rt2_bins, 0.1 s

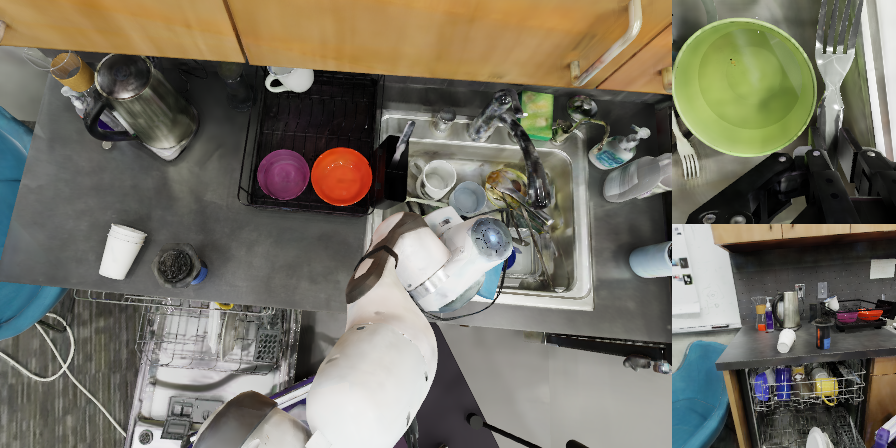R 239 -437 177, 2 3 -100, -70 71 1, 17. Camera 230 -193 1123, 19 -8 -98, -42 -91 0

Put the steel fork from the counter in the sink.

0 128 127 128 128 128 128 255
